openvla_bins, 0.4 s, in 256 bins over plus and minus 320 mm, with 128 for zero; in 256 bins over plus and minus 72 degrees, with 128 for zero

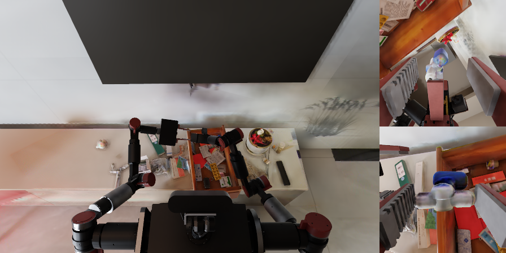R 49 62 1179, -32 -1 95, 94 12 32, 51. L -11 47 1199, 96 13 25, 12 -99 3, 46. Camera 1236, -1 -57 -82

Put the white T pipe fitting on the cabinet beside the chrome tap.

128 128 128 128 128 128 147 130 129 128 128 128 128 165
